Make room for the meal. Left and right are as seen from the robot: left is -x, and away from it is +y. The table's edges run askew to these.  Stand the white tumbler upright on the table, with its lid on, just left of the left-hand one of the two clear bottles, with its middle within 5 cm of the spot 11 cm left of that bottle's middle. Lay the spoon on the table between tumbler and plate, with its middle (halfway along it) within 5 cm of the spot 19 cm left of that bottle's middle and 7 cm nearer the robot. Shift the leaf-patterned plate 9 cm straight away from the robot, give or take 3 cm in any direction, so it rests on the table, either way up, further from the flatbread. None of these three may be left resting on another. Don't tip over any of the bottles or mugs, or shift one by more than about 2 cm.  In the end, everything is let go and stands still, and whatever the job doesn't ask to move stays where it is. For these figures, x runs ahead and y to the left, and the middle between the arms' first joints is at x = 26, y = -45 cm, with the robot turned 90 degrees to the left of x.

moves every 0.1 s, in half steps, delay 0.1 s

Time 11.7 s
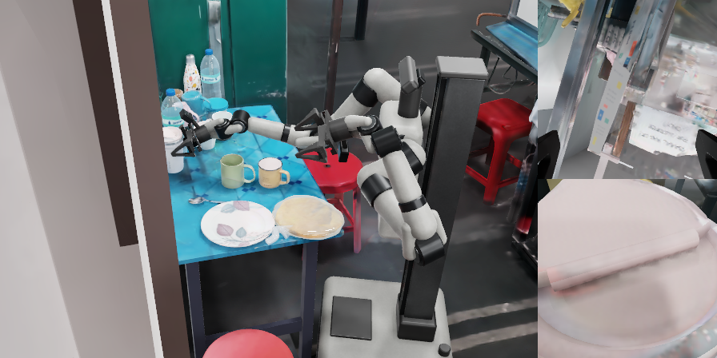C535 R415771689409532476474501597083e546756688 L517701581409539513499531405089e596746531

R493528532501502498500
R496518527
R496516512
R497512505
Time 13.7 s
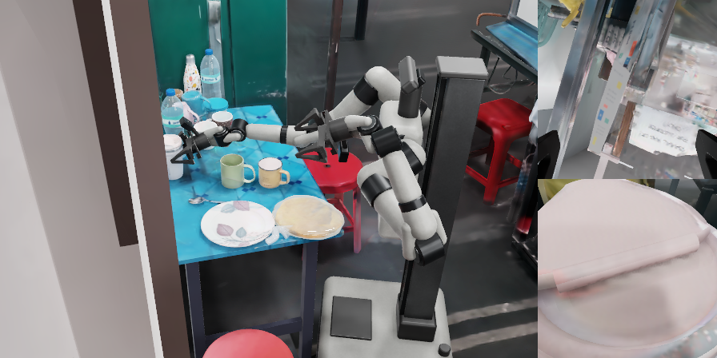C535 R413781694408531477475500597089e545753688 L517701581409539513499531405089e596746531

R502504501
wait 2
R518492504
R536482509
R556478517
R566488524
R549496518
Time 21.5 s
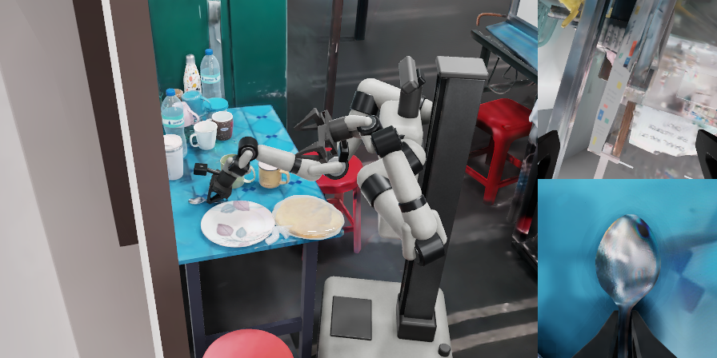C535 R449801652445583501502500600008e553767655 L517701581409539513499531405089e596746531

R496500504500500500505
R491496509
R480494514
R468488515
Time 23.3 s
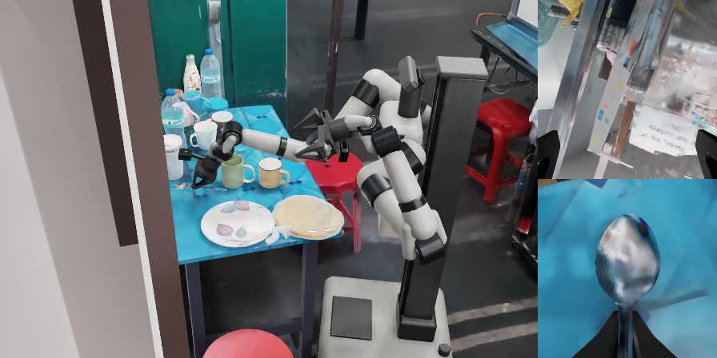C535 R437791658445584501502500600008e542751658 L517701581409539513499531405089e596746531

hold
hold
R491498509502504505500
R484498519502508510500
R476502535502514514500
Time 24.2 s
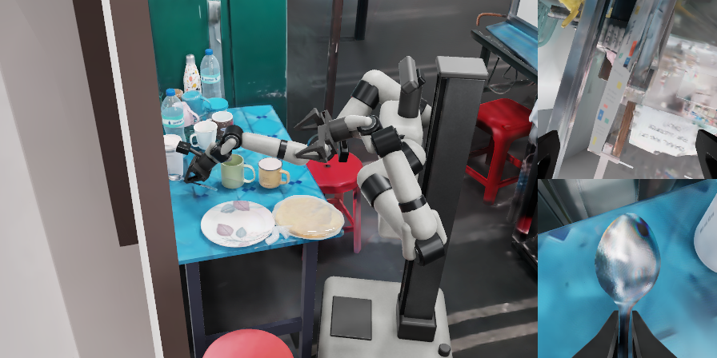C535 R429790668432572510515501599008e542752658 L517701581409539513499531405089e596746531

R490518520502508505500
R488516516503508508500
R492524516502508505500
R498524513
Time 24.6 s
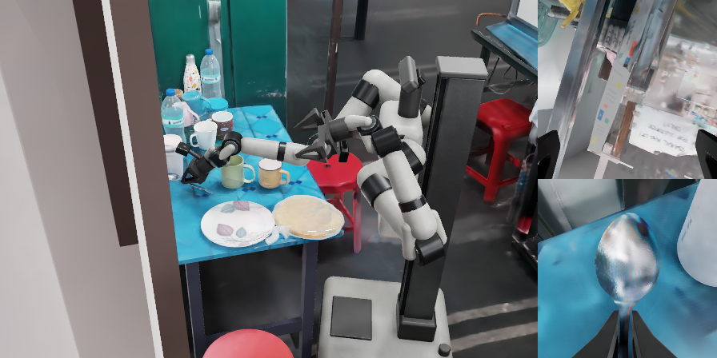C535 R426794671428568514520501598008e542751658 L517701581409539513499531405089e596746531

R498514508
R501516507
R503520508
R504522511
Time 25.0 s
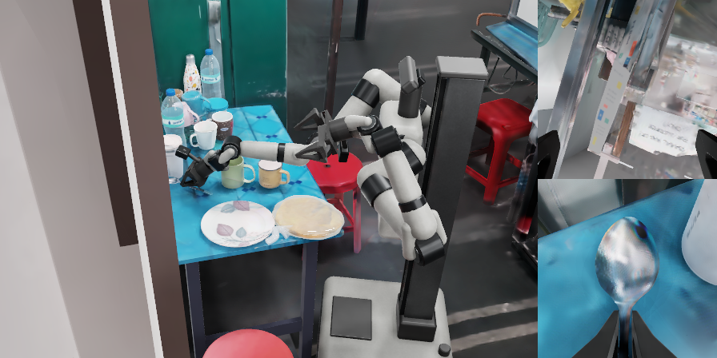C535 R425797671428567514520501598008e541750659 L517701581409539513499531405089e596746531

R505522512
R504516511
R504512511500504500522
R504508511500504500522
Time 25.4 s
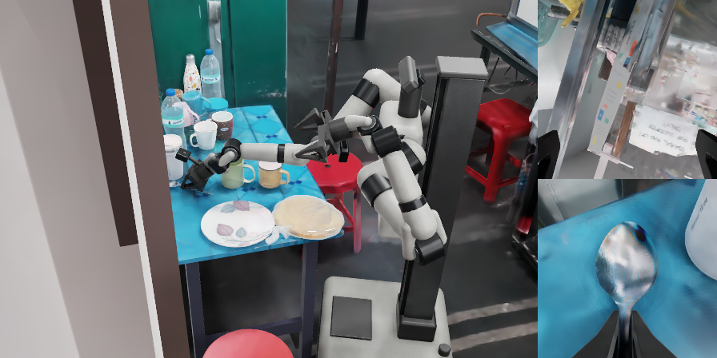C535 R425799671428567515520501598011e541750659 L517701581409539513499531405089e596746531

R503504508500502500515
R503504508
R503504508
R501500507
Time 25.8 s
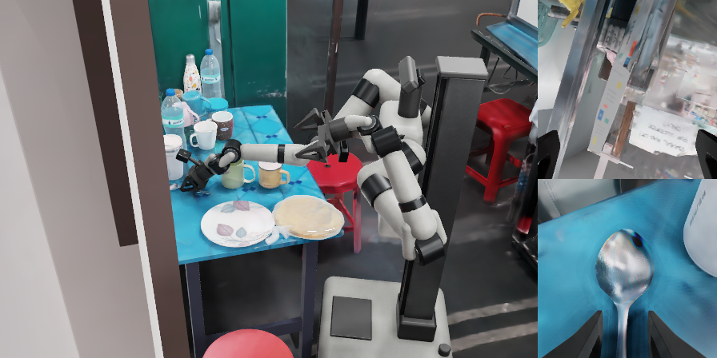C535 R426800672428568515521501598029e541750659 L517701581409539513499531405089e596746531

R501500503
hold
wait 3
R503482499
R505464498
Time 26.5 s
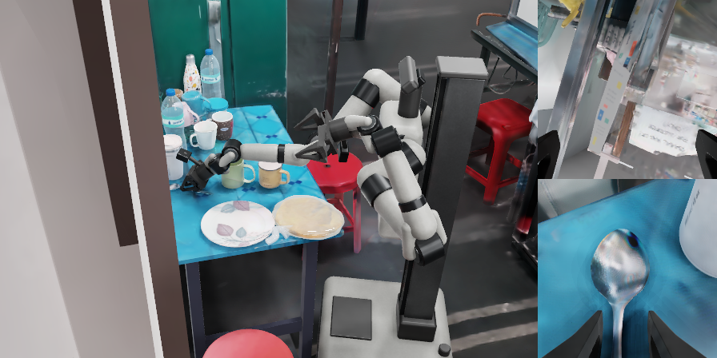C535 R426800673428567516522501598029e542751659 L517701581409539513499531405089e596746531

R510450480
R513448460
R520448436
R526448430500496500500
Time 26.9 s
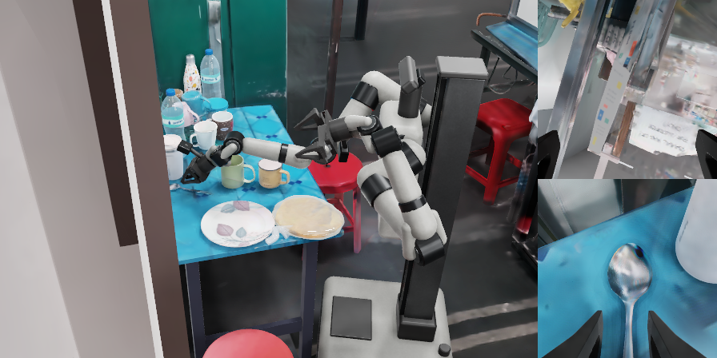C535 R428789669427567516522501598029e544754656 L517701581409539513499531405089e596746531

R537474429499486497507
R547498441500480496507
R545516458500482496500
R548528461500480496508
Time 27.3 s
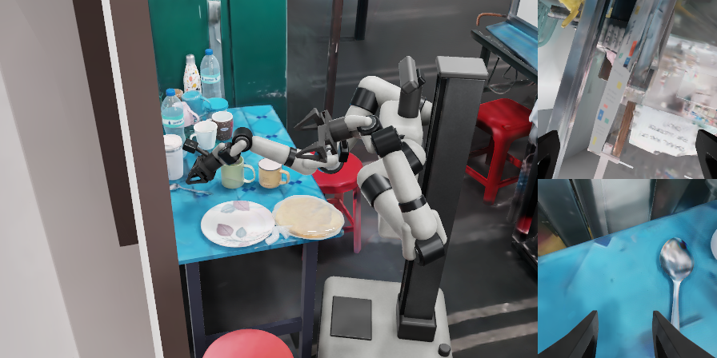C535 R435782655426567509512500599035e549760652 L517701581409539513499531405089e596746531

R552526454500474496508
R545520453499474497500
R547524459500476496507
R552522454500474496507
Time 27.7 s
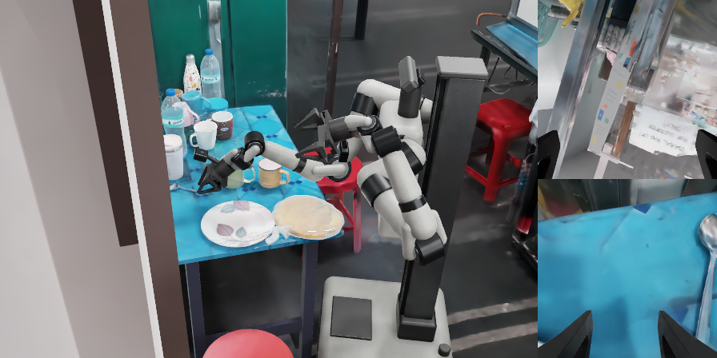C535 R444785647426568498496499600043e555769655 L517701581409539513499531405089e596746531

R545518453499476497500
R545518458499476497508
R551522451500472496507
R547520454500474496500
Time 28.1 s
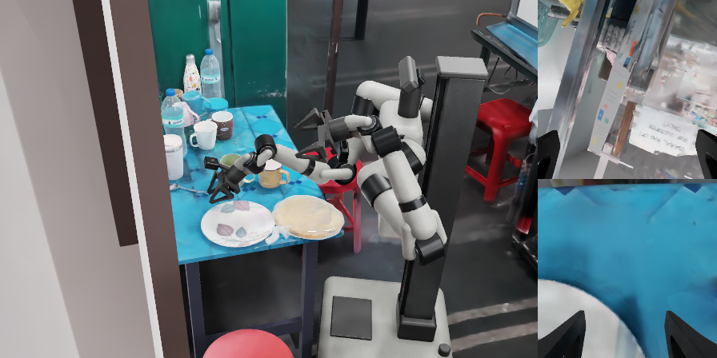C535 R452787639428568487481499598051e560775659 L517701581409539513499531405089e596746531

R546522460500482496505
R545520462499486497505
R542520460499486497500
R533518474499490497500
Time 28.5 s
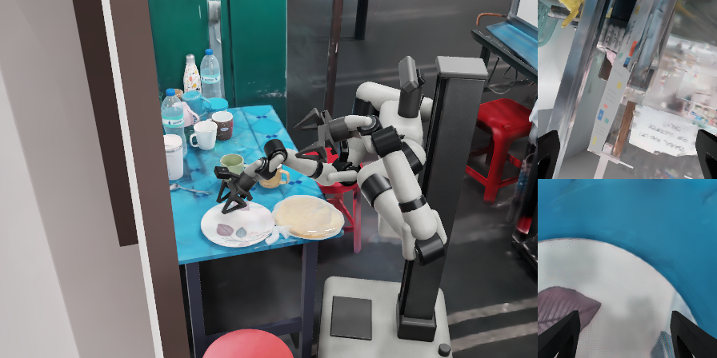C535 R462790628432569477466499594058e565779663 L517701581409539513499531405089e596746531

R520512481499494497500
R518510482
R516510486
R516510486
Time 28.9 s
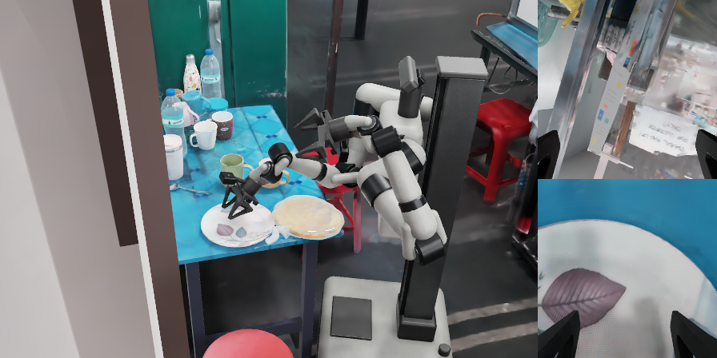C535 R466793624434570474462499593058e568781664 L517701581409539513499531405089e596746531

R513508491
R511506492
R511506492
R508504493
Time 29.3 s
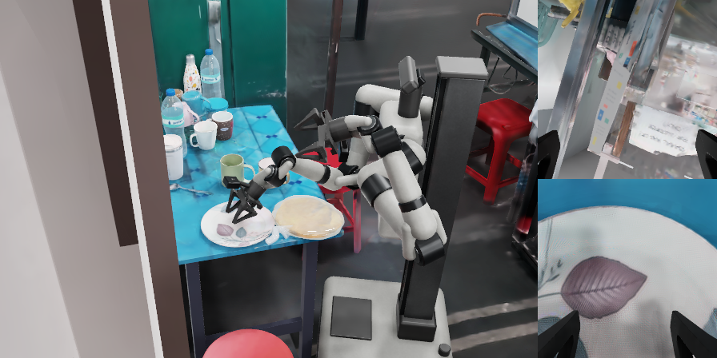C535 R469795622435571473462501592058e570782662 L517701581409539513499531405089e596746531

R507504495
hold
hold
R498496504
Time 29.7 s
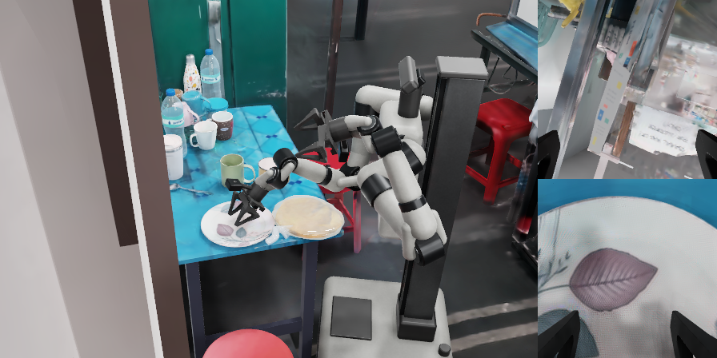C535 R471796621435571472462501592058e571782662 L517701581409539513499531405089e596746531

R498496504
hold
hold
hold
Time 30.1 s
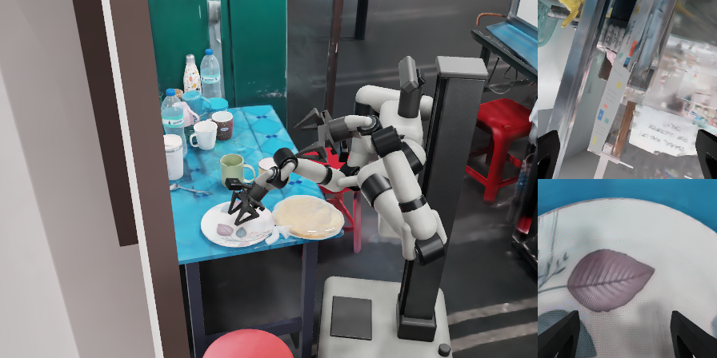C535 R471795621435571473462500592058e571782662 L517701581409539513499531405089e596746531

R500510500
R496522498
R495526497
R496530500
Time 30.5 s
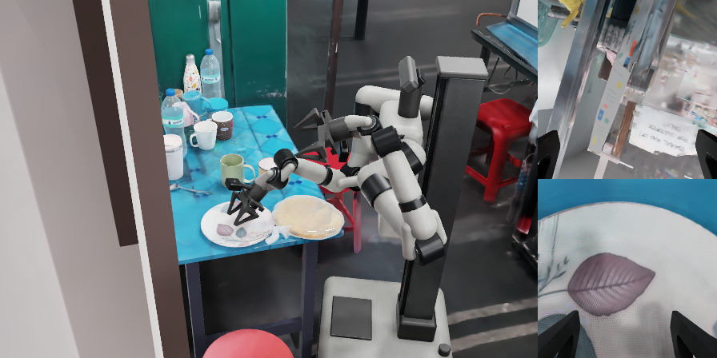C535 R470796620434570472462500592058e572783662 L517701581409539513499531405089e596746531

R497526501
R496526503
R494526504
R494526504
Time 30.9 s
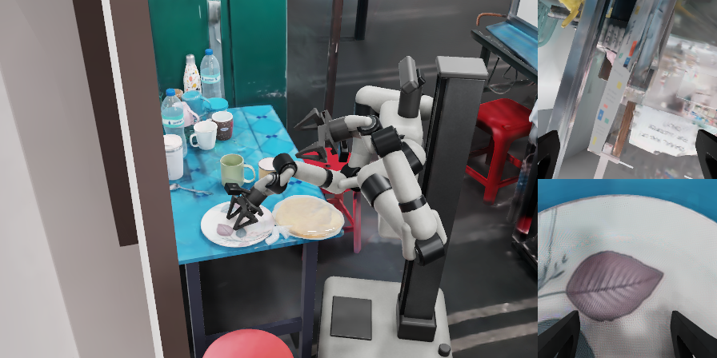C535 R469799619434570472462500592058e572783661 L517701581409539513499531405089e596746531

R488524507
R484530510
R474530516
R468530520501500494500
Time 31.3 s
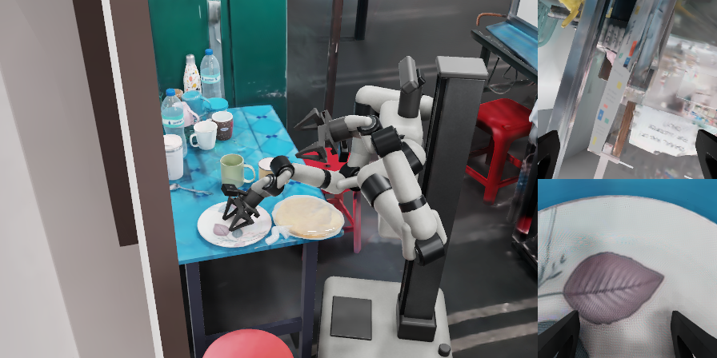C535 R465800620432567472462500593059e571782661 L517701581409539513499531405089e596746531

R464532523502498492500
R463534522502500492500
R468536520502500492500
R474540516502500492500
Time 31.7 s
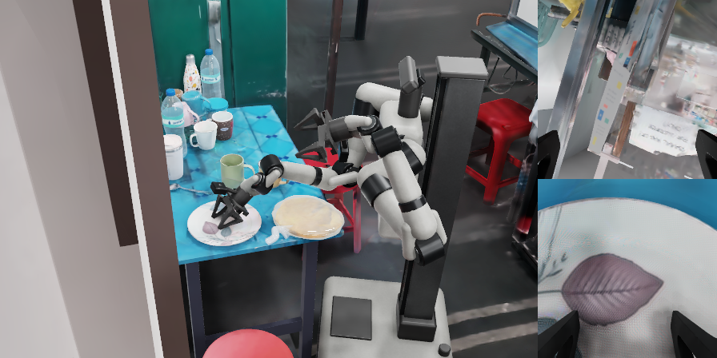C535 R456800622431567472462499592059e565779662 L517701581409539513499531405089e596746531

R480540517502500492500
R497540516503500490500
R503540517503500490500
R498542517503502490500
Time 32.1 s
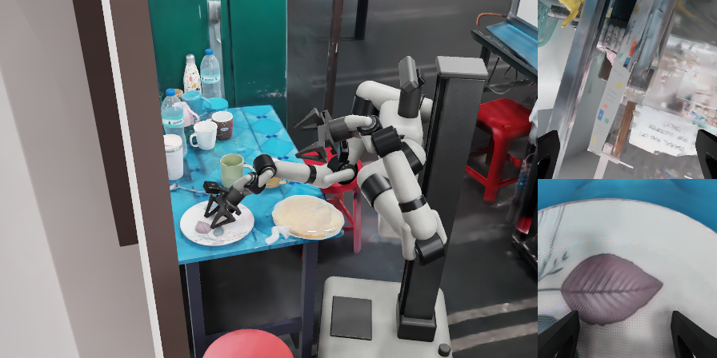C535 R451800623431566471461499592059e561776662 L517701581409539513499531405089e596746531

R495542520503502490500
R496542518503502490500
R497544519503500490500
R501542521503500490500
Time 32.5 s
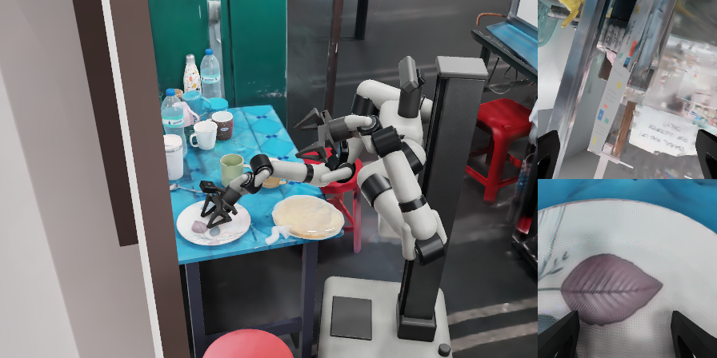C535 R448800623431566471461500592059e559774662 L517701581409539513499531405089e596746531

R508542520505502489500
R511542519505502489500
R512544517504502488500
R513544515503502490500
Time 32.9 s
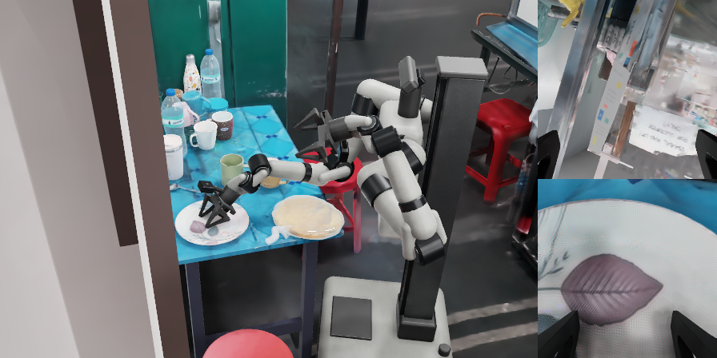C535 R447800623431566471461500592059e558773662 L517701581409539513499531405089e596746531

R500500500500500500500
hold
R502504501
R501508503
R501508503
R501504503
R502504501
R502504501
R501504503
R501504503
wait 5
R502480501
R502456501
R512422504
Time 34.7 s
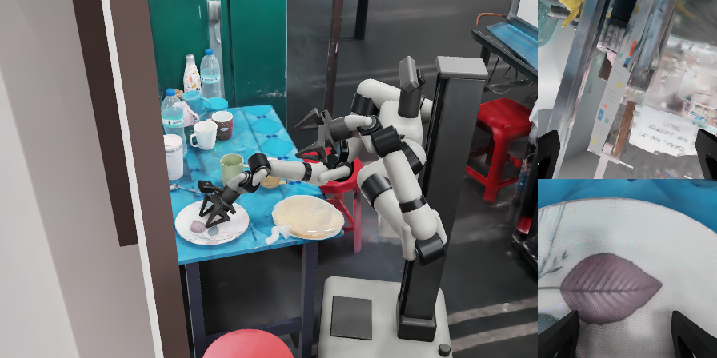C535 R448800624432568472461500592059e558773662 L517701581409539513499531405089e596746531

R516390503
R529370501496496507500
R541376502497496505500
R540400504
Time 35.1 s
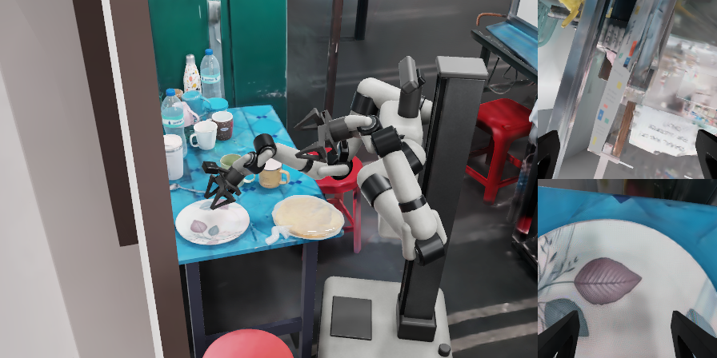C535 R453782629432568474463499593059e557772664 L517701581409539513499531405089e596746531

R533414501496496503500
R519448494496496503500
R505472485497494505500
R502486483498494504500
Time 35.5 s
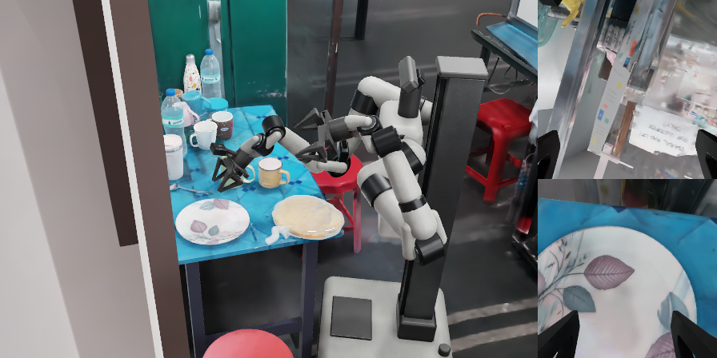C535 R459770631432568474464499593059e555771666 L517701581409539513499531405089e596746531

R502486483
R502484483496496503500
R502486483496496503500
R501488489
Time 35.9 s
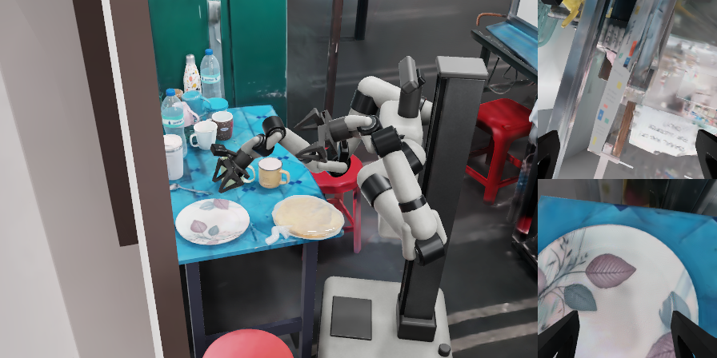C535 R459771631432568474463498593059e556771666 L517701581409539513499531405089e596746531

R499488493
R498492495
R500494496
R499496497
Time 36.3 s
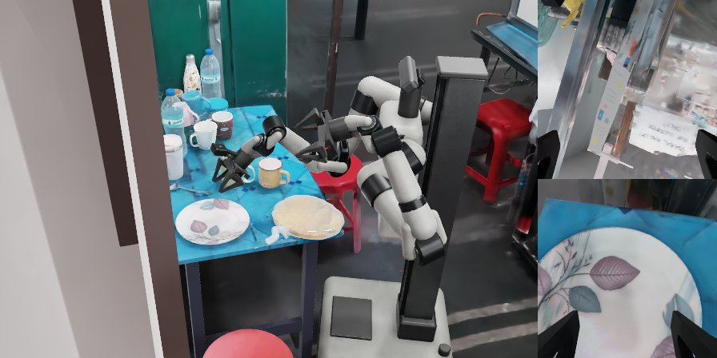C535 R459770630432568473462499592059e555771666 L517701581409539513499531405089e596746531

hold
hold
hold
hold
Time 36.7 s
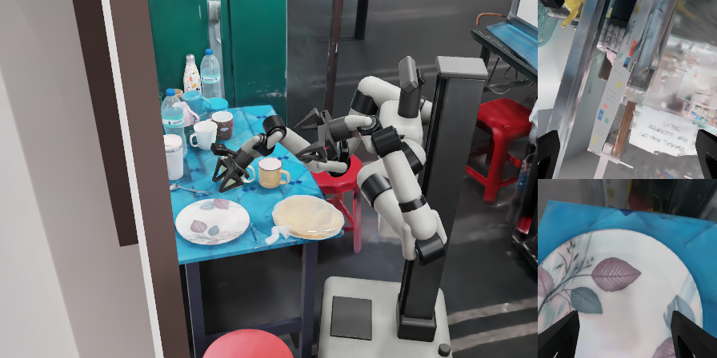C535 R459769630432567472462499592059e555771666 L517701581409539513499531405089e596746531

hold
hold
hold
hold
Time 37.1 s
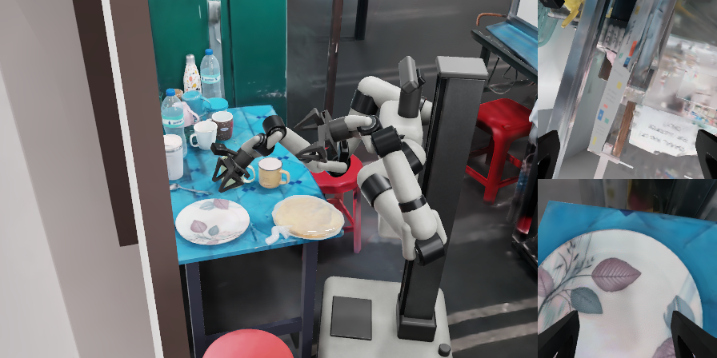C535 R459769630432567472462499592059e555771666 L517701581409539513499531405089e596746531

hold
hold
hold
hold
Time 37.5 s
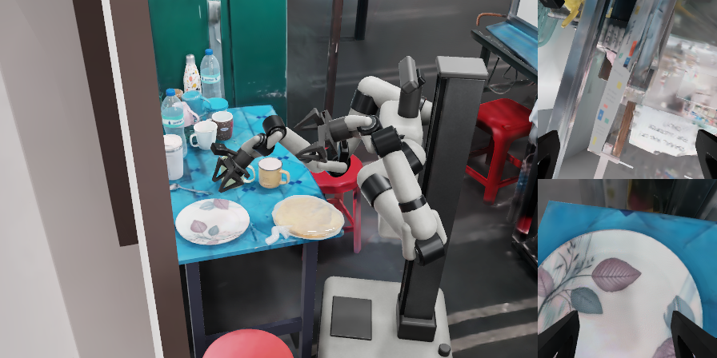C535 R459769630431567472462499592059e555771666 L517701581409539513499531405089e596746531

hold
hold
hold
hold
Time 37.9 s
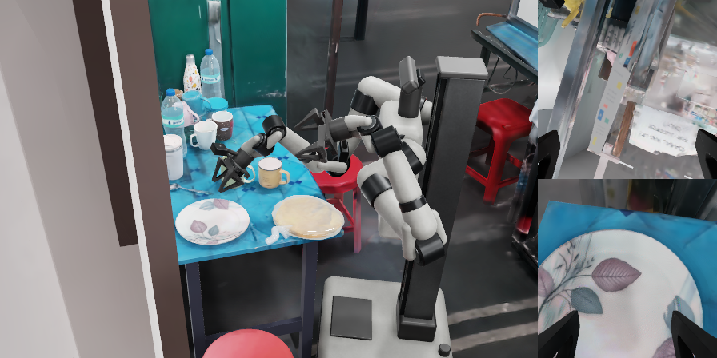C535 R459769630431567472462499592059e555771666 L517701581409539513499531405089e596746531

done
